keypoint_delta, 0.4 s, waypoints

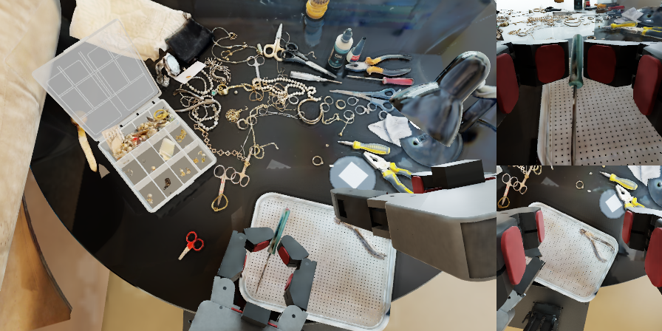R 218 507 115, -7 95 30, 98 1 19, 106. L 81 679 75, 34 35 87, 93 5 -38, 2. Camera 753, 3 95 30, 100 -3 0

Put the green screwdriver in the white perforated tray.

L502521497495501501503501498
